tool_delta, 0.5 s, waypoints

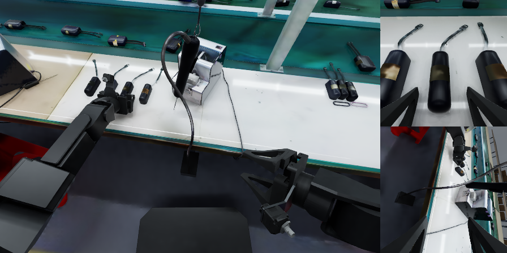R 122 343 104, -68 47 56, -2 -78 63, 53. L -255 517 435, 15 51 85, 99 0 -17, 66. Base. Camera 533, 0 87 50, 100 0 0

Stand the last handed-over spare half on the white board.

R500500500500500500501 L545498440500499500501 B500500500
